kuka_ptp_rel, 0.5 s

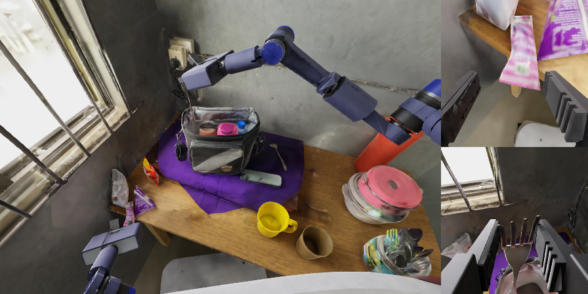R joints -19 75 33 -82 65 51 6, 606 31 460, 50 74 -45, 81 -59 -7, 24. L joints 110 98 -57 -107 51 60 -49, 321 308 54, 71 16 -69, 22 -98 -1, 45. Base. Head -8 50. Camera 47 -10 769, 65 -8 -76, -12 -99 1

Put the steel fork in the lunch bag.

R: PTP_REL {A1 -9.23, A2 -0.59, A3 -3.52, A4 1.49, A5 -3.59, A6 -9.27, A7 -3.99}
R: GRIP(8.4)
L: GRIP(42.9)
